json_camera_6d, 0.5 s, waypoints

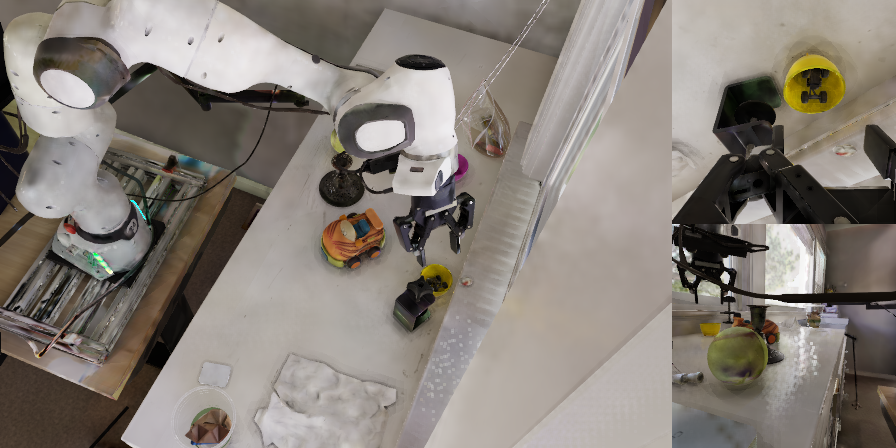R 176 52 1036, 16 82 55, 92 -33 22, 62. Camera 1009, 0 -53 -85
{"arm": {"position": [0.176, 0.052, 1.036], "rotation": [-0.358, -0.465, 0.809, 0.919, -0.329, 0.218], "gripper": 0.062}}

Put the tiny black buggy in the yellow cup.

{"arm": {"position": [0.159, 0.027, 1.012], "rotation": [-0.365, -0.478, 0.798, 0.915, -0.341, 0.214], "gripper": 0.088}}
